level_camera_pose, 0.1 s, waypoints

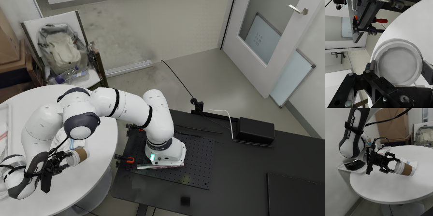R -471 1131 500, 67 50 55, -33 86 -39, 77. Camera 1254, 0 80 59, 100 -1 0
R382783375567550555467586461077

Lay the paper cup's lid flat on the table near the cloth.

R382784375566549556468587462050
